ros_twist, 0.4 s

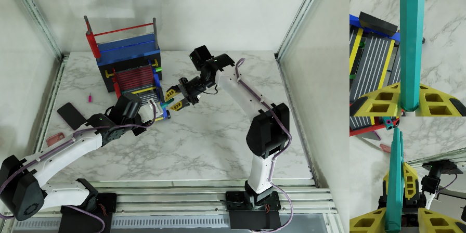R 294 0 237, -22 79 -57, -79 -49 -36, 27. L 280 88 173, 59 -39 -71, -78 -49 -38, 10. Camera -170 -5 946, 50 -1 -87, -1 -100 1

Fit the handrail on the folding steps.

right_twist: {linear: {x: 0.005, y: -0.007, z: 0.004}, angular: {x: -0.01, y: 0.01, z: -0.01}}
right_gripper: {position: 0.027}
left_twist: {linear: {x: -0.001, y: 0.001, z: 0.000}, angular: {x: -0.01, y: 0.01, z: -0.02}}
left_gripper: {position: 0.000}
